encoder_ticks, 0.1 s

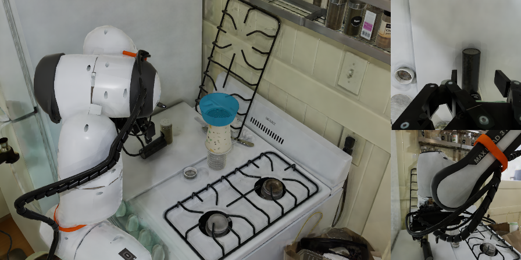R joints 7 9 33 -131 -19 144 59, 436 345 134, 15 -2 -99, 9 100 0, 57. Camera -265 -505 1084, 57 51 -65, 67 -75 0
2128,2154,2424,559,1832,3682,2716,57

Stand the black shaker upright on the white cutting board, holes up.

2131,2159,2422,567,1821,3681,2727,57
